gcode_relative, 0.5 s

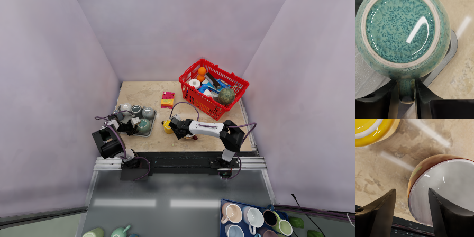R 200 -19 68, 41 10 -91, 51 -85 14, 52. L 242 329 41, 37 -60 -71, -85 -52 -1, 20. Camera -164 18 969, 48 0 -88, -1 -100 0

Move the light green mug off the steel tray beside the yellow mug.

T1 G91 G1 X-4.3 Y-23.4 Z45.1 A0.1 B0.2 C0.6 S52.2
T2 G91 G1 X0.7 Y0.1 Z1.7 A-0.2 B-0.1 C0.3 S0.0
